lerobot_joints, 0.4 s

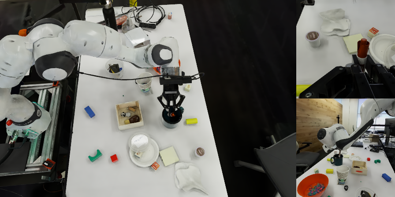R joints 9 48 4 -79 -58 100 -52, 700 -63 161, -1 -82 -57, -100 0 2, 17. Camera 565 -399 999, 3 45 -89, 100 -8 -1
{"j1.pos": 8.8, "j2.pos": 47.7, "j3.pos": 4.1, "j4.pos": -78.6, "j5.pos": -57.5, "j6.pos": 99.6, "j7.pos": -52.2, "grip.pos": 19}

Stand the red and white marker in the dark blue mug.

{"j1.pos": 10.0, "j2.pos": 53.3, "j3.pos": 3.6, "j4.pos": -74.7, "j5.pos": -58.8, "j6.pos": 101.1, "j7.pos": -50.5, "grip.pos": 0}
